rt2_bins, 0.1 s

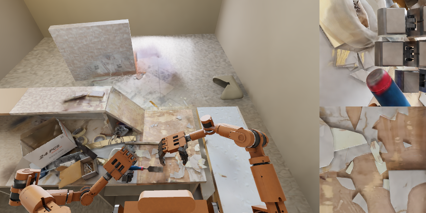R 399 -104 77, -29 -50 -81, -67 -50 55, 104, tips -129 -36 144, -212 -153 119, -189 -184 115, -161 -209 103. L 357 214 71, 10 4 -99, 99 9 10, 13, tips -136 64 125, -132 103 116, -85 106 114, -60 128 102. Camera -61 13 1129, 67 0 -74, -1 -100 -2

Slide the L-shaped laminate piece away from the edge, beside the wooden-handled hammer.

0 128 128 128 128 126 128 0 128 128 128 128 128 128 128 128 128 128 128 128 128 125 125 128 130 127 230 128 128 128 128 128 128 128 128 128 128 128 128
